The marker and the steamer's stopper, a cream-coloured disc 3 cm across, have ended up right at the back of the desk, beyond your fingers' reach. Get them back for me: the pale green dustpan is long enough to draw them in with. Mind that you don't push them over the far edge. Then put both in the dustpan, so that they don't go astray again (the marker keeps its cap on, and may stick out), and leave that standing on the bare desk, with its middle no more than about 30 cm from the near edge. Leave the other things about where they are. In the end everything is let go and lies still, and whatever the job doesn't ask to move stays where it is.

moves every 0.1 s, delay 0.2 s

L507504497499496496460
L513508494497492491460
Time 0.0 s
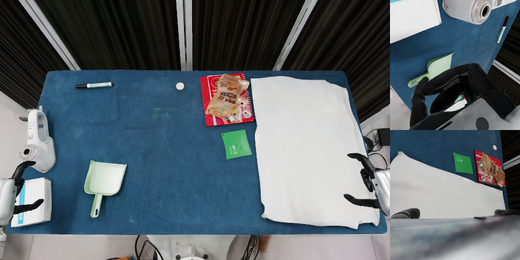C568 R600660284438568540497447585100e618592206 L394670282541574554493444582097e380603206

L521512491496488486475
L522513490496486485495
L525513489496486484500
L524513490496486485500
L524514490496486484500
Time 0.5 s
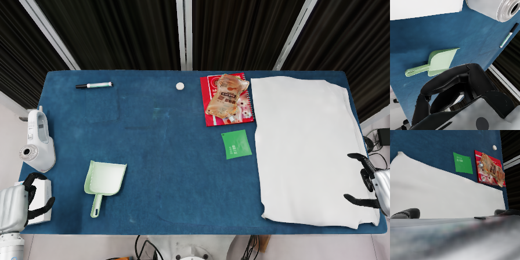C568 R600660284438568540497447585100e618592206 L401675279543570557470452582051e382609203

L524514490497486484500
L523515490497486485500
L524515490496486485500
L524515490496486484500
L524516490496486484500
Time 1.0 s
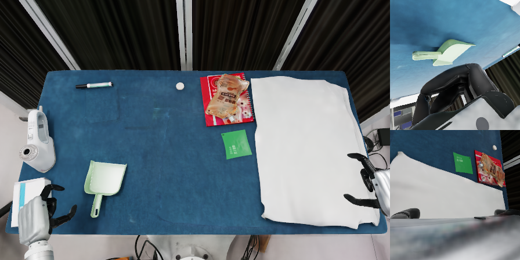C568 R600660284438568540497447585100e618592206 L413683273545563562441469575051e387623198

L521517491496487486500
L518514493497489488500
L514512494498491491500
L508506496499495495500
L505507497499496497500
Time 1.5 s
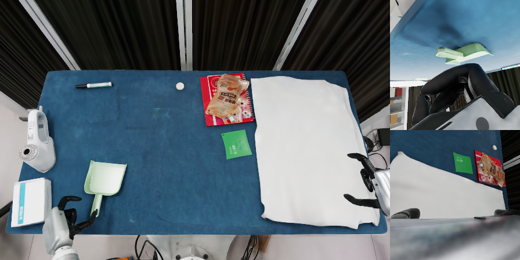C568 R600660284438568540497447585100e618592206 L422690269546558568423488562051e396636194

L504508498499496497500
L505509498499497496500
L503507498499497497500
L503507498499498498500
L503507498499498498500
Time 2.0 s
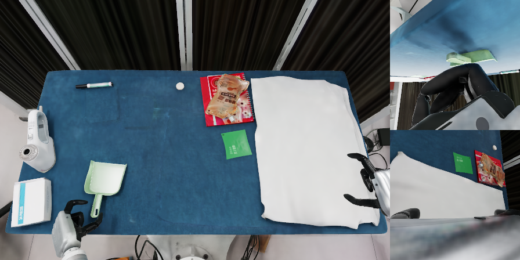C568 R600660284438568540497447585100e618592206 L426694268545555570418496557051e401640193

L503507498499497498500
L503505498500497498500
L501503499
hold
hold
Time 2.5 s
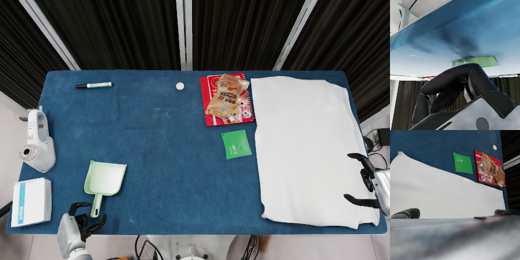C568 R600660284438568540497447585100e618592206 L427697267544554571415500553051e404642192

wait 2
L497500499
L495500497500501500500
L494500497
L495501497
L495502497
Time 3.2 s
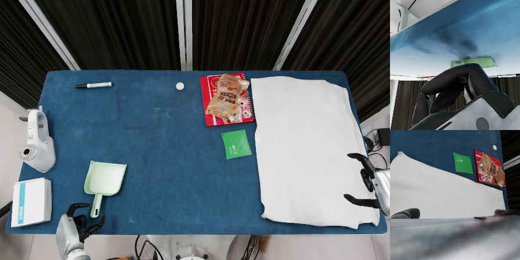C568 R600660284438568540497447585100e618592206 L426697266544554571415499553051e403642192

L496503497
L497505498
L498507499
L498506498
L499506499
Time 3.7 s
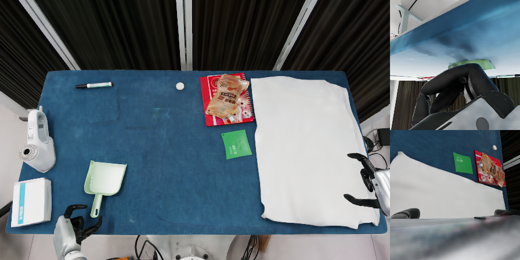C568 R600660284438568540497447585100e618592206 L424698265545554571415499553051e401640191

L500507499
L500507499
L500507500
L501508500
L501507500
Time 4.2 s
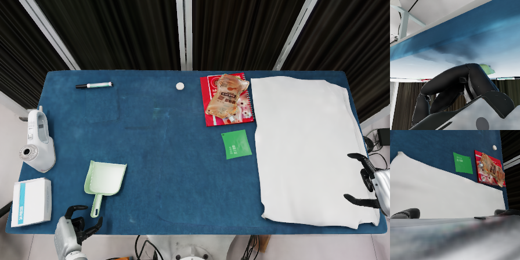C568 R600660284438568540497447585100e618592206 L423701265545554571415499553051e402641191

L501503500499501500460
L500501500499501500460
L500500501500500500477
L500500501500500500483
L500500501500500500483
